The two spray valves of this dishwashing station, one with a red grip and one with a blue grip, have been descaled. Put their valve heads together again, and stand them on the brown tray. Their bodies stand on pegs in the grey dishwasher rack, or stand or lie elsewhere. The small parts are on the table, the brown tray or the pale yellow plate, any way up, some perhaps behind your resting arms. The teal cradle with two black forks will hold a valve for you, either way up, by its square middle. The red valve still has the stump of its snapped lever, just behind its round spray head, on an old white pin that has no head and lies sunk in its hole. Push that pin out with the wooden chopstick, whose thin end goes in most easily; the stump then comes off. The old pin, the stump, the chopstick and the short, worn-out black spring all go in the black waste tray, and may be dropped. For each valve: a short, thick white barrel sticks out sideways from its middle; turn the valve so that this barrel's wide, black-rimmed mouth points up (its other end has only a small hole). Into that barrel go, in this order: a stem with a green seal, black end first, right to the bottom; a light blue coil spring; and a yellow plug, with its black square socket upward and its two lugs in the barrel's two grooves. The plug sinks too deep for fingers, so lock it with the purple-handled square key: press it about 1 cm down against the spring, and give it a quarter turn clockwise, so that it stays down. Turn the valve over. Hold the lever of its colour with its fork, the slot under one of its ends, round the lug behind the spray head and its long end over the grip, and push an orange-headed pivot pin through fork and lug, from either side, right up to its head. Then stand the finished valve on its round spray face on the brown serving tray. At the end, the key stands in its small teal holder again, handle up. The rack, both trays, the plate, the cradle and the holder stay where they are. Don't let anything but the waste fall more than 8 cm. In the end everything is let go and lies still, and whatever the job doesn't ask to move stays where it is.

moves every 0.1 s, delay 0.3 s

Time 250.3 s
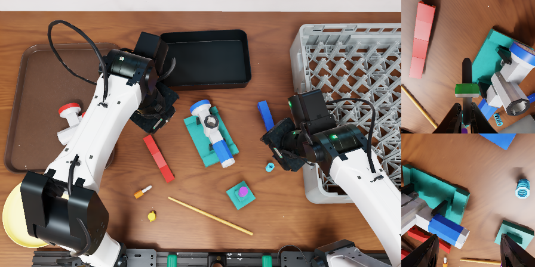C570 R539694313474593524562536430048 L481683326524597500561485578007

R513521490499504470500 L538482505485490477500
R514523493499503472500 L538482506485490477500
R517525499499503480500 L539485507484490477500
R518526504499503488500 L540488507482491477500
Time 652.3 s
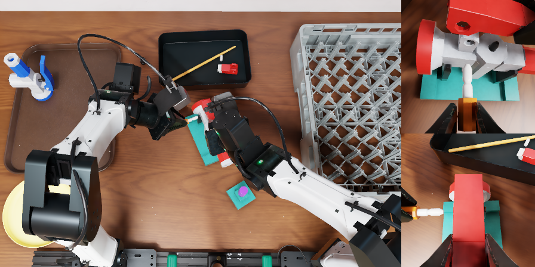C570 R507695332466566567592507539023 L489701332572569512539474412014

R502520489494497499490
R501517492495497499490
R501512494496498499490
R501509497497499499490
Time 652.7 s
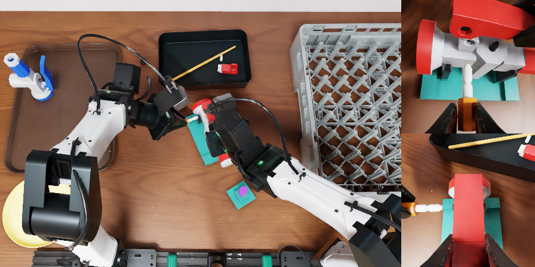C570 R507697331466567566592507540023 L489701332572569512539474412014

R500507499
R500506499
R500503499
hold
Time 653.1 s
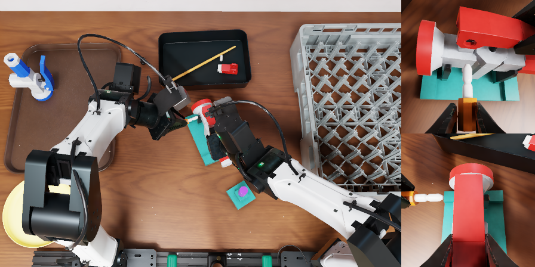C570 R507699329465569564591508541023 L489701332572569512539474412014

hold
hold
hold
R500500499502501496490
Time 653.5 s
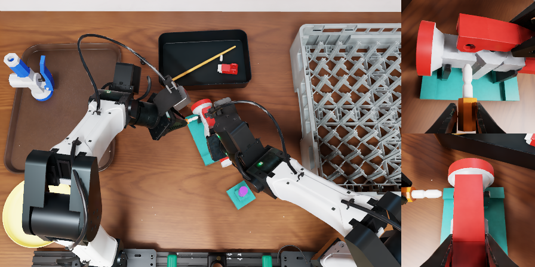C570 R507700329465570563591508541023 L489701332572569512539474412014

R499501499504502492490
R500500500504502493490
R500498502504502495490
R500498502502501497490
R500498502502501497490
R500498502502501497490
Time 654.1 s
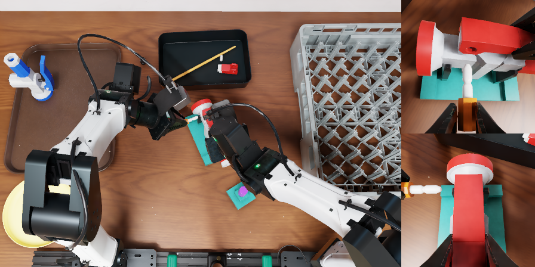C570 R508701328469570564591504540023 L489701332572569512539474412014

R500498502502501497490
R500498503
R500498503
R500498502
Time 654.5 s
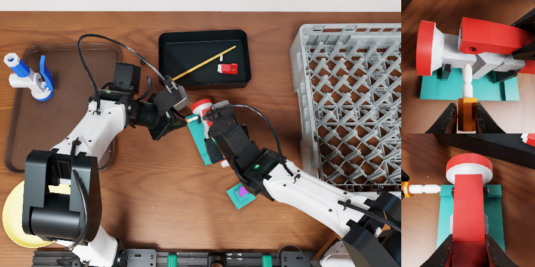C570 R508701328470570564592503540023 L489701332572569512539474412014

R500498502
R500498501
R500498501
R500498501
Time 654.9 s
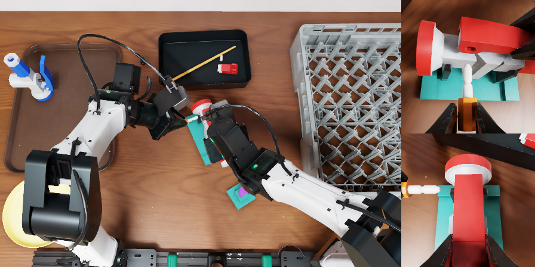C570 R508701329471570565592501540023 L489701332572569512539474412014

R500498501
R500498501
R500498501
R500498501
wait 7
L503500501
L506500502
L508500502500501500490
L509500502
L506501502
L503501502
L501501501
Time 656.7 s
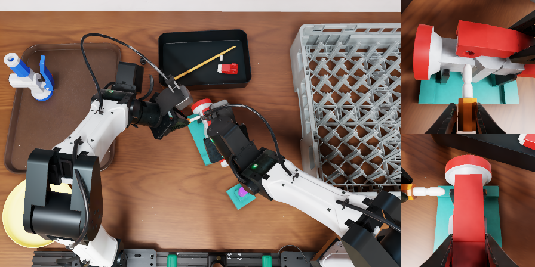C570 R508701329471570565592501540023 L491701333572568511538475411014

hold
hold
L501500502
L502500503
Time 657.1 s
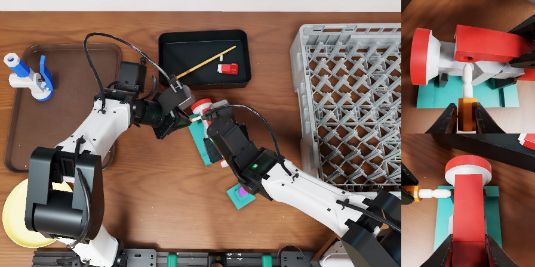C570 R508701329471570565592501540023 L492701333572568511538474411014

L504500503
L505501503
L503501502
hold
hold
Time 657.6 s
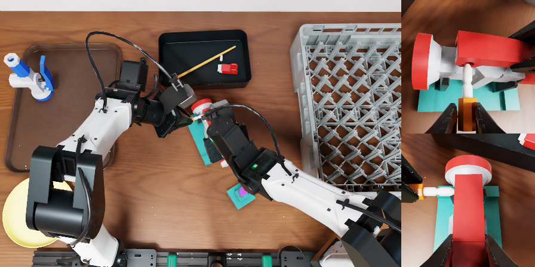C570 R508701329471570565592501540023 L493701334573568511538474411014

hold
hold
hold
hold
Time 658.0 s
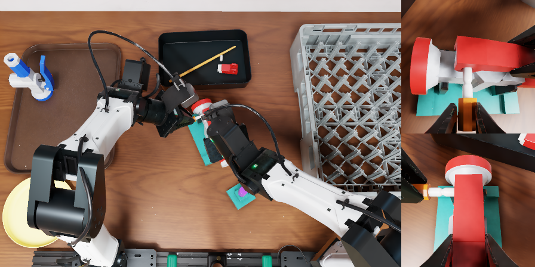C570 R508701329471570565592501540023 L494701334573568511538474411014

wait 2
L501501500
L502501501
L504501502
L506501502
L507501503
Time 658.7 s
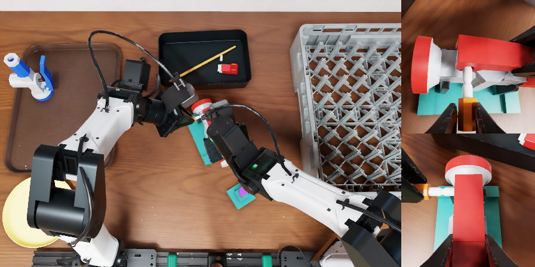C570 R508701329471570565592501540023 L494701334572568511538474411014

L507501503
L506501503
L506501503
L507501503
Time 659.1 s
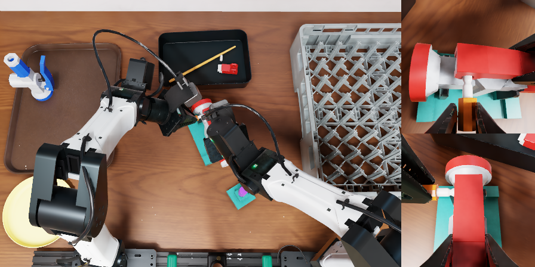C570 R508701329472570565592501539023 L496701335572568511538475411014

L506501503
L506501503
L507501503
L506501503
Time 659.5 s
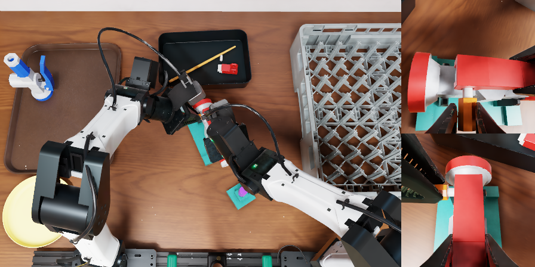C570 R508701329472570565592501539023 L498701336572568511538475411014

L503501502
L503501502
L503501501
L502501501
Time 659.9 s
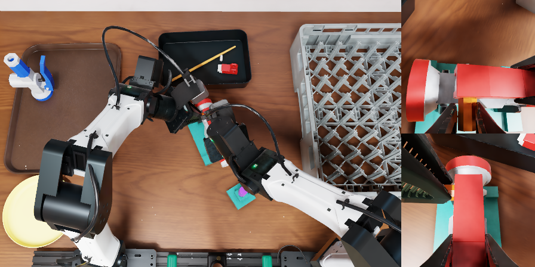C570 R508701329472570566592500539023 L499701336572568511538474411014

L502501501
L502501501
L502501501
L502501501
R499500500500499501531 L502501501500501500514
R500501500500500500531 L502501501500501500513
R500501500500500500517 L501501501500500500510
hold
